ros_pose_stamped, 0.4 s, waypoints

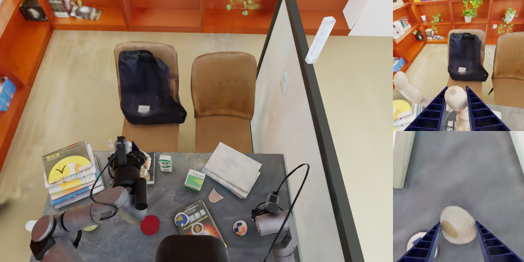R 299 -342 58, 29 -12 -95, -36 -93 0, 56. L 501 221 389, 92 18 -35, 17 -98 -6, 31. Camera 80 -27 1278, 47 -1 -88, 1 -100 1
right_pose: {position: {x: 0.2989, y: -0.3423, z: 0.0580}, orientation: {x: 0.971, y: -0.180, z: 0.156, w: 0.031}}
right_gripper: {position: 0.0561}
left_pose: {position: {x: 0.5008, y: 0.2208, z: 0.3894}, orientation: {x: -0.821, y: -0.053, z: -0.563, w: 0.074}}
left_gripper: {position: 0.0305}

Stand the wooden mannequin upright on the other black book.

right_pose: {position: {x: 0.2983, y: -0.3428, z: 0.0580}, orientation: {x: 0.971, y: -0.181, z: 0.156, w: 0.031}}
right_gripper: {position: 0.0442}
left_pose: {position: {x: 0.5424, y: 0.2965, z: 0.3530}, orientation: {x: -0.783, y: -0.159, z: -0.589, w: 0.122}}
left_gripper: {position: 0.0000}
